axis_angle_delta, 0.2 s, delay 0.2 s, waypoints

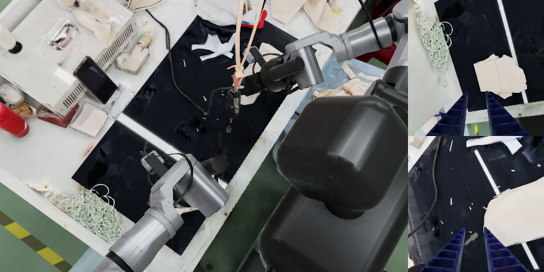R 340 -259 50, 53 20 -83, -40 -80 -45, 33. L 329 140 161, 34 12 -93, -26 -94 -21, 30. Camera 157 207 1226, 16 -23 -96, -83 -56 0

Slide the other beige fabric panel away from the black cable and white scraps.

right position: -0.4 -0.8 0.0; rotation: -0.93 0.20 -0.30 0.6; gripper: 3.2
left position: 0.0 0.1 0.1; rotation: 0.59 -0.78 0.20 0.2; gripper: 3.1
